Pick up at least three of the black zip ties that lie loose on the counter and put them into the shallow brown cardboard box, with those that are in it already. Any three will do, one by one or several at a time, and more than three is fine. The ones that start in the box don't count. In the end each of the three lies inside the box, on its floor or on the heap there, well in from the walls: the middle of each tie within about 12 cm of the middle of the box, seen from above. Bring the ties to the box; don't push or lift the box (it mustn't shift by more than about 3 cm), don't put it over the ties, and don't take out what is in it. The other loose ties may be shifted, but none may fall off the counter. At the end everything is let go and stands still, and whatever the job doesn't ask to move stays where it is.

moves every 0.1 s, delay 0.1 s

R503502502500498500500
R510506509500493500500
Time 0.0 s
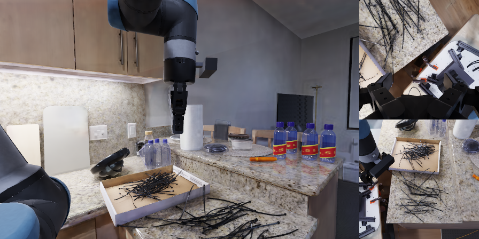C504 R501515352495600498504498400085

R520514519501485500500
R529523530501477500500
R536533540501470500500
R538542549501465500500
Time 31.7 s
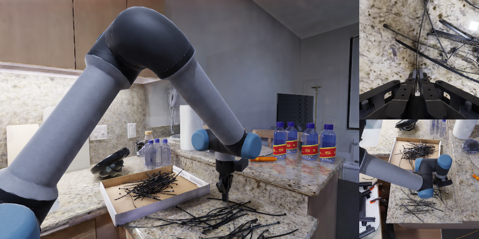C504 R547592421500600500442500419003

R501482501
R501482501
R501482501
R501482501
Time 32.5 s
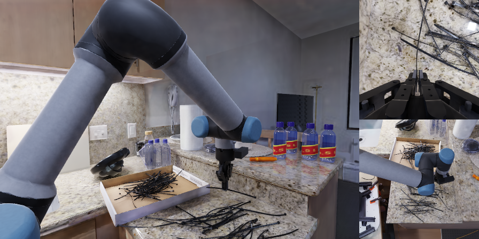C504 R546581421500600500442500419003

R502493501
R502498501
R501498501
hold
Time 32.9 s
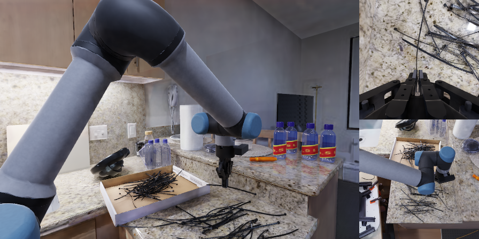C504 R547578421500600500442500419003

hold
R495498503500498500497
R479496511500490500497
R456492522500479500497
R432489530500467500497
R413486534500459500497
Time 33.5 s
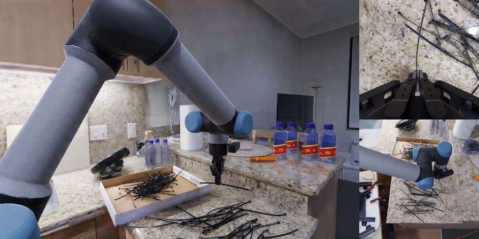C504 R537576426500600500456500410003

R401486532500454500497
R394486527500452500497
R395487519500453500497
R401488512500455500497
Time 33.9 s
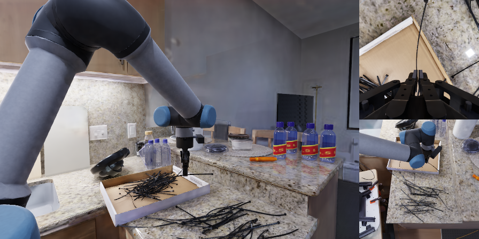C504 R502571437500600500511500401003

R415490505499461500497
R433492501499469500497
R457495499499481500497
R480498498500491501497
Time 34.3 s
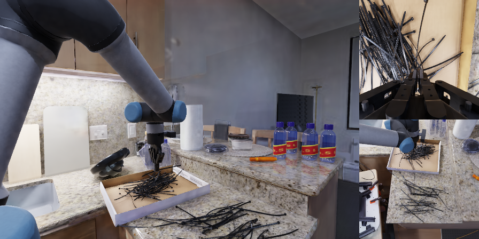C504 R474567440500600500554500416003

R494501498
R499501498
hold
hold
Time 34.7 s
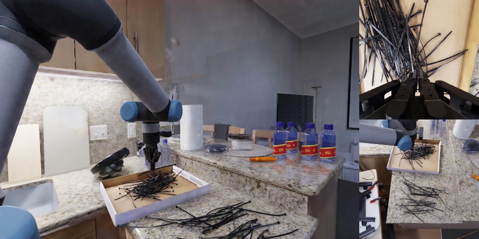C504 R471567439500600500558500419003

R500519500
R500553500
R500567499
R499546498
R499516499
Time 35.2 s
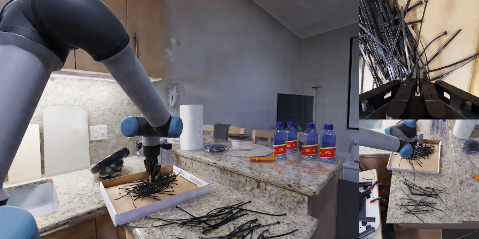C504 R471583439500600500558500419003

R500503499
R500503499
hold
hold
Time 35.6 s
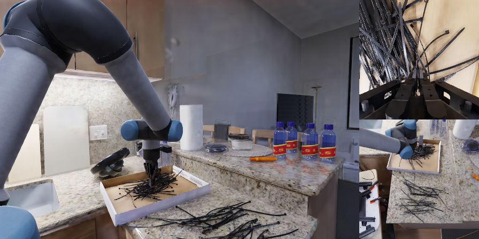C504 R471585439500600500558500419003

R500499500500500500540
R500498500500500500540
R500492500500500500540
R500486500500500500540
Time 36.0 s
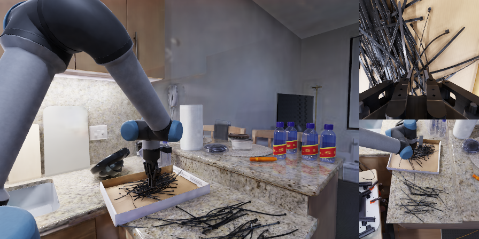C504 R470585439499600500558500419024

R501481501500500499540
R501486502501500499540
R501492502501500499529
R500496502501500500516
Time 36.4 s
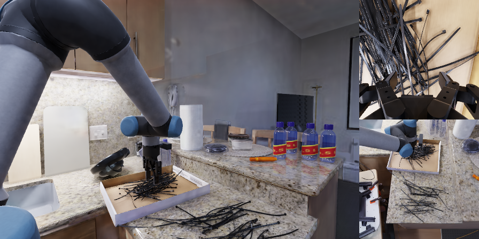C504 R470581439500600499558499419069

R500496501
R500496501
R501496501
R501497501
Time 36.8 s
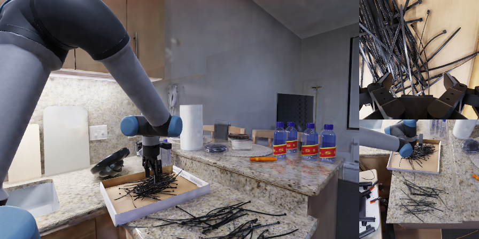C504 R470580439500600500558500419085

R501498501
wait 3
R499489500
R497460500
R492425496
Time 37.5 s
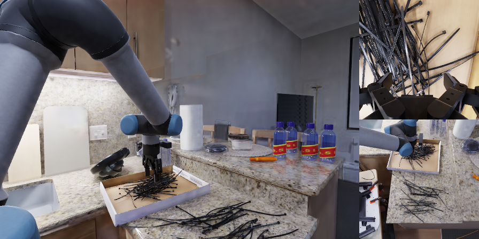C504 R470578439500600500558500419085

R487402490
R484405484
R487431486
R493467492
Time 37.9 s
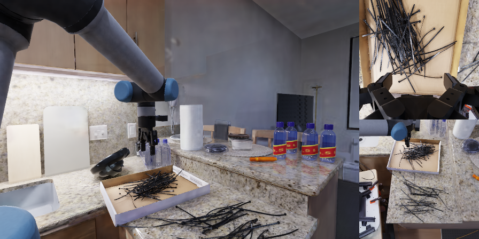C504 R467549436500600500558500419085

R497492498
hold
hold
hold
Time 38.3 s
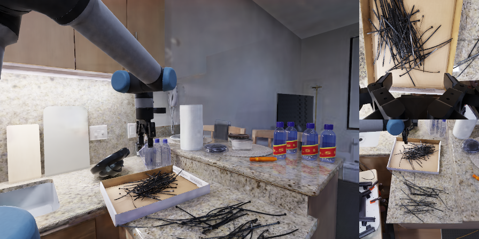C504 R465541434500600500558500419085

hold
hold
hold
hold
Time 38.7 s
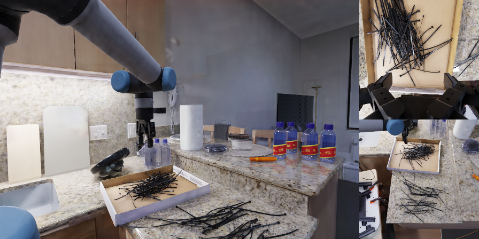C504 R465541434500600500558500419085

hold
hold
hold
hold
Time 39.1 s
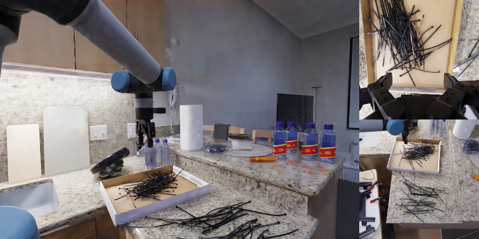C504 R465541434500600500558500419085

hold
hold
hold
hold
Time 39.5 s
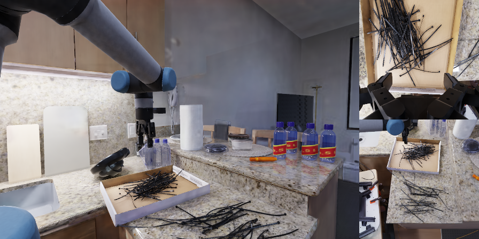C504 R465541434500600500558500419085

done
